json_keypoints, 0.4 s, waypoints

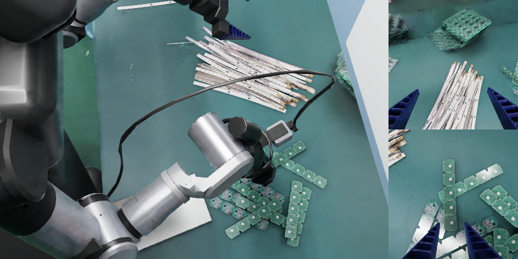R 452 -68 59, 48 23 -85, 41 -91 -1, 38. L 442 220 235, 81 -12 -58, -16 -99 -2, 103. Camera 238 -471 1138, 5 43 -90, 99 -12 0
{"right": {"points": [395.3, -95.4, 161.1, 440.6, -41.7, 59.6, 464.2, -94.3, 58.8]}, "left": {"points": [345.4, 234.1, 304.0, 432.5, 159.2, 233.3, 452.3, 280.9, 236.2]}}

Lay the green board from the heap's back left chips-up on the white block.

{"right": {"points": [400.3, -87.2, 156.7, 441.9, -35.1, 52.9, 466.9, -86.9, 52.8]}}
